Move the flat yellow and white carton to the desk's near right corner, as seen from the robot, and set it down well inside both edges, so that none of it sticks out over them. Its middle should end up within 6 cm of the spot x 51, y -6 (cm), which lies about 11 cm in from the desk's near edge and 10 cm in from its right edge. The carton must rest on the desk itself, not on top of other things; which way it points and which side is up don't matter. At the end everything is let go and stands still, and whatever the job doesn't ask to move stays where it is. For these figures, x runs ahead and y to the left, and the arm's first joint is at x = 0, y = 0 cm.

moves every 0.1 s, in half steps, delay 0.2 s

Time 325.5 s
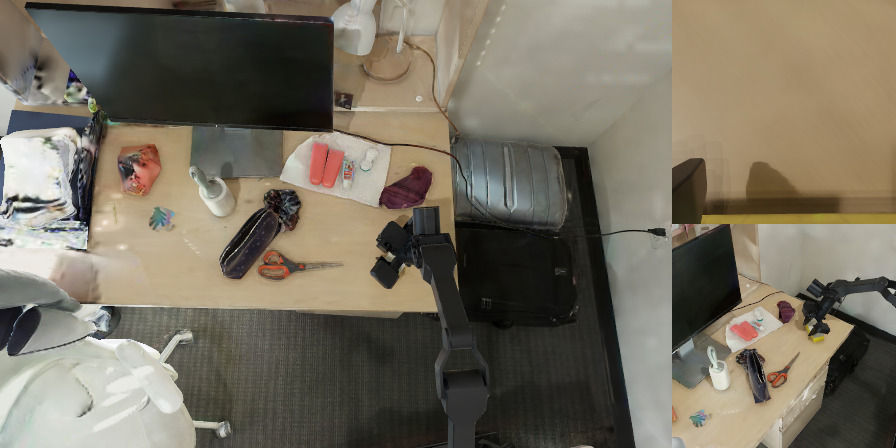C572 R530789329461587531561500579065

R514512491495502496500
R511512491495500496500
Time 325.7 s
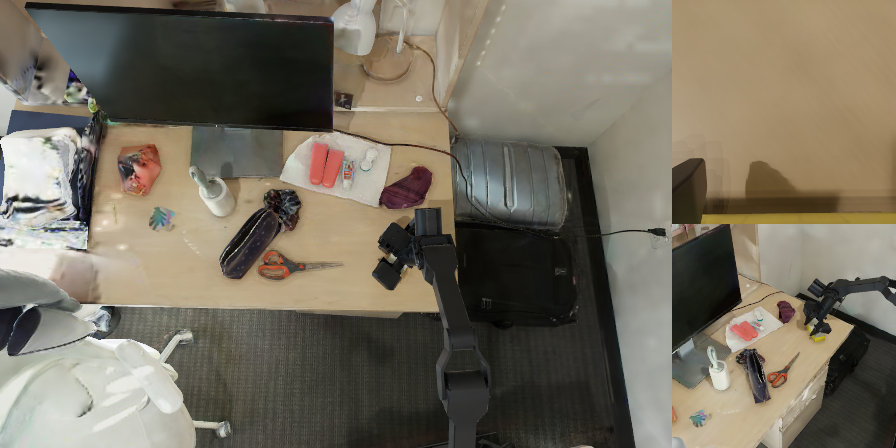C572 R531789329461587530561500579065

R513512489495502496500
R513510489495502496500
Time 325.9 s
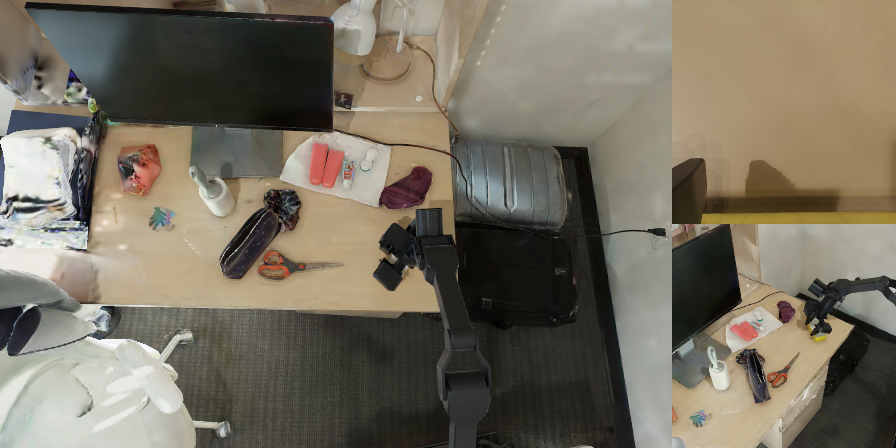C572 R532789328462587530561500579065

R514510491495502496500
R511510491
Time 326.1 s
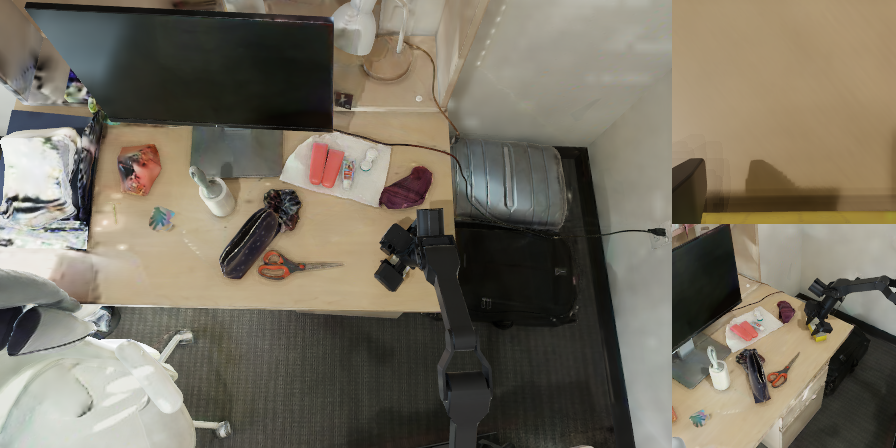C572 R532789328463588530561500579065

R513510489495500496500
R513512489495500496500
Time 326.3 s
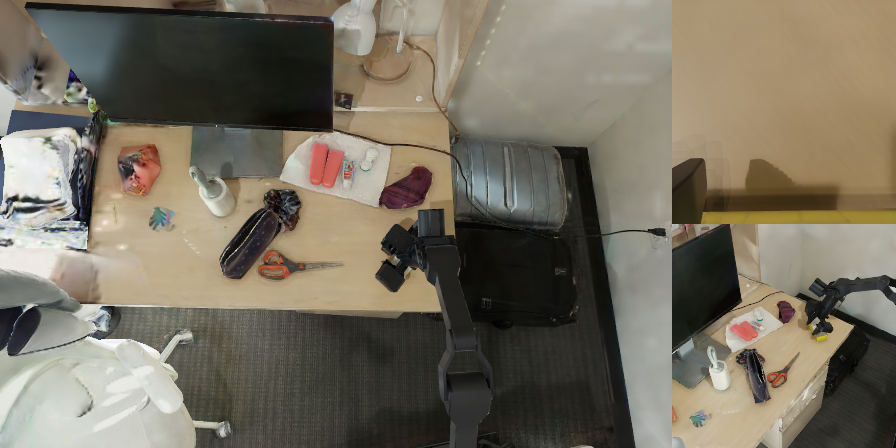C572 R533789327463588529561500579065

R513510489
R513512489495502496500
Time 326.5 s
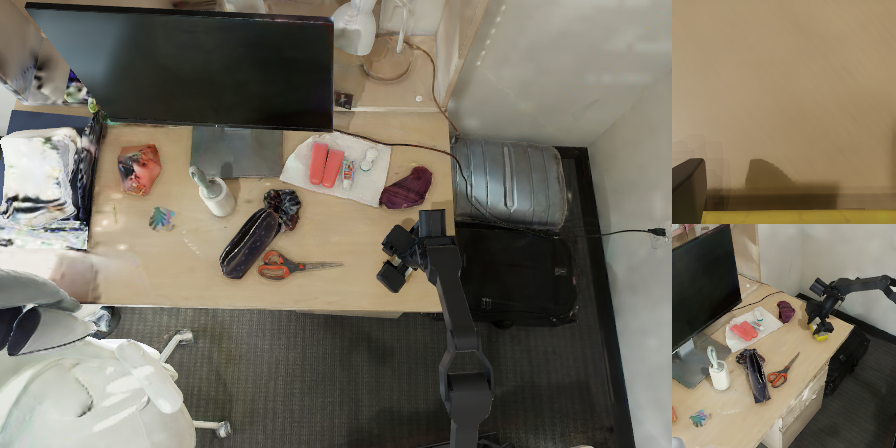C572 R534789326464589528561500579065

R509512491
R506510495
